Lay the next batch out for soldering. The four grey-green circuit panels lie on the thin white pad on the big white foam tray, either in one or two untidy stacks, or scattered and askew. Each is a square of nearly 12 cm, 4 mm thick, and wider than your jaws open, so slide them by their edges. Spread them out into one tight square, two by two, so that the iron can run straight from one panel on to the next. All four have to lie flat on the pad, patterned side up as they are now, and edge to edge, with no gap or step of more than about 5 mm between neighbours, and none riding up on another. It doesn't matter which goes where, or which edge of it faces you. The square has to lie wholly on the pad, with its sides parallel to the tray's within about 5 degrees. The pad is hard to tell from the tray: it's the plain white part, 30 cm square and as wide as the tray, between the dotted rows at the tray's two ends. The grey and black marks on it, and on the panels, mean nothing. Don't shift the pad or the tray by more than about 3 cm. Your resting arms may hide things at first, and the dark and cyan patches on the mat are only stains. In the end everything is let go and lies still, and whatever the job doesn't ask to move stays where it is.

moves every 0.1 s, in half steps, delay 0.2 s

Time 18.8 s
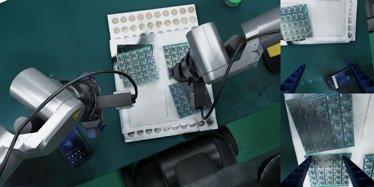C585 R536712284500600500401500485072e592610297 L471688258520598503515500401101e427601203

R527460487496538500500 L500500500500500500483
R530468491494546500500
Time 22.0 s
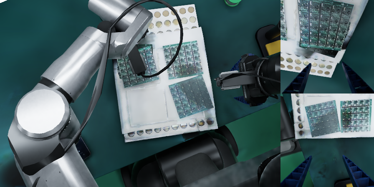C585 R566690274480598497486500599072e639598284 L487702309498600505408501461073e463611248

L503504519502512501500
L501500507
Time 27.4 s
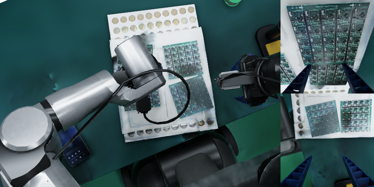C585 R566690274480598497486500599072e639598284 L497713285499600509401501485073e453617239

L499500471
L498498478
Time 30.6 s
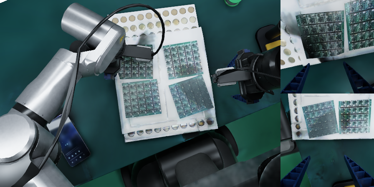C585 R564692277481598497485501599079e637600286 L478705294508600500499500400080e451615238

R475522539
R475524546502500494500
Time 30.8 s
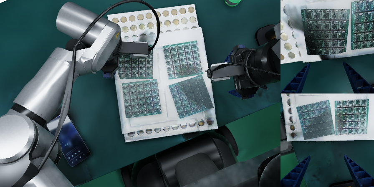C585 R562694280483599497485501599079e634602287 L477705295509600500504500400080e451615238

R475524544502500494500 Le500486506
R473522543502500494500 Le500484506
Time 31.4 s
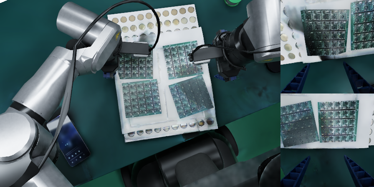C585 R554701293489599498484501599079e622608292 L478705295509600500503500400080e451613239

R486514524
R487510521
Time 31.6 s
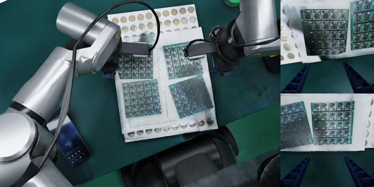C585 R552703297490600498484500599079e619611293 L477706295509600500504500400080e450613239

R495506511
R498502504
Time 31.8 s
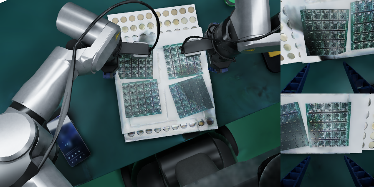C585 R551705299491600498484500599079e617612293 L477706295509600500504500400080e450613239

hold
hold
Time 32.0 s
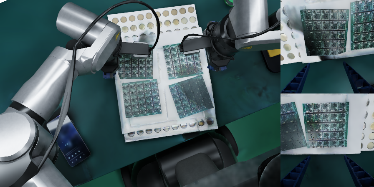C585 R551705300491600499484500599079e616612294 L477706295509600500504500400080e450613239

R500512500 L499510502
R500522500 L497522503500502500500
R502534496 L497534501
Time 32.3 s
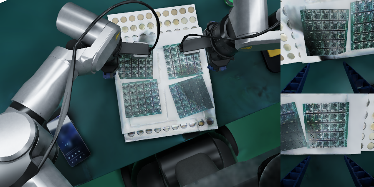C585 R550705300491600499484500599079e616612294 L477706295509600501504500400080e451613239

R502540496 L496540500499504502500
R502532496 L498532499
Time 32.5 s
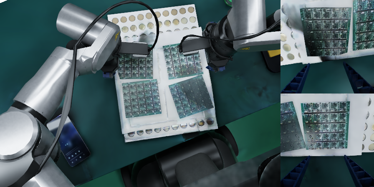C585 R550708300491600499484500599079e615614293 L477708295509600501503500400080e451614239

R503522497 L501524498
R501512498 L501514498
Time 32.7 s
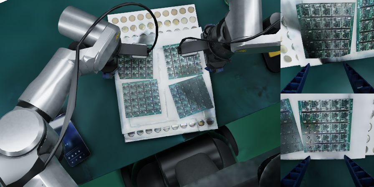C585 R550712300491600499484500599079e615615293 L476712295508600500502500400080e453616240

R503508499 L501508498
R496502498 L507502499
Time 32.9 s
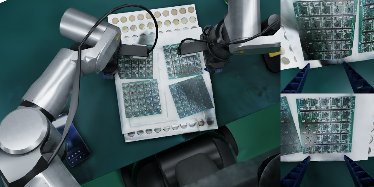C585 R550713300491600499484500599079e614616293 L476713295508600500502500400080e454617240

R492500499 L513500499
R486500498 L520502498500496500500
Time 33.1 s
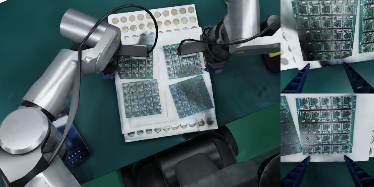C585 R550714299491600499484500599079e614617293 L476714295508600500502500400080e454617240

R485500500 L522504494500492500500
R483500499501502498500 L523504492500490500500
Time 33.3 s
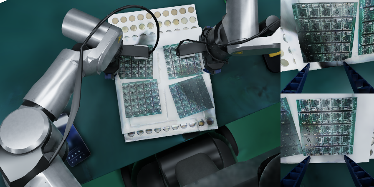C585 R549714299491600498484500599079e613617293 L478714295508600500503500400080e454617240

R483500499 L524504490500490500500
R481500499 L523502492500490500500
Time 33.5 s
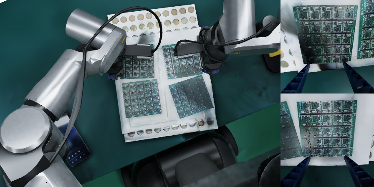C585 R547714299492600498484500599079e612618293 L480714295508600501507500400080e454617240

R483500499500502500500 L521502491500490500500
R487500501 L518502494500494500500
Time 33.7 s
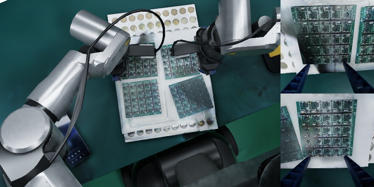C585 R545714299492600498485500599079e610618293 L482714294508600501511500401080e454618240

R491500501 L515502495
R496500500 L510502498
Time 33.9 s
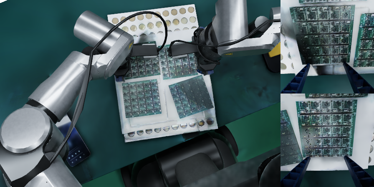C585 R544714299492600498485500599079e609619293 L484714293508600502515501401080e454618240

R496498500 L507502499
R502498501 L503502499
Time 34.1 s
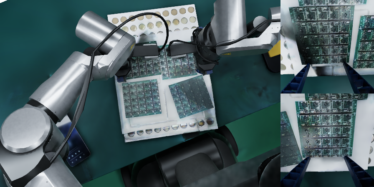C585 R544714299492600499485500599079e608619293 L484714293508600502515501401080e454618240

R506498500 L497502497
R510492502 L494494498
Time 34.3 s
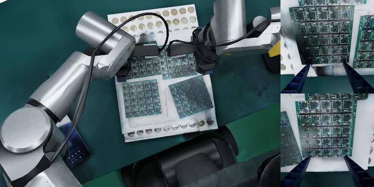C585 R544714299492600499485500599079e608619293 L484714293507600502515501401080e454618240

R510486502 L491488496
R514470486500498500500 L492470484
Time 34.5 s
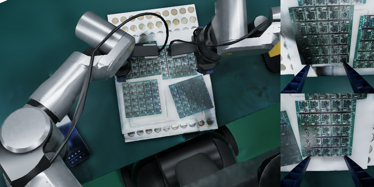C585 R544714299492600499485500599079e609618293 L484714293508600502515501401080e454618240

R520456474500494500500 L491458468
R520462456500492500500 L494462452
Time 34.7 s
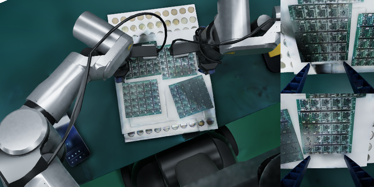C585 R546712298492600498485500599079e610617293 L483712292508600501515500401080e452616239

R520472446500490500500 L497472440
R523486434500488500500 L498488428500504500500
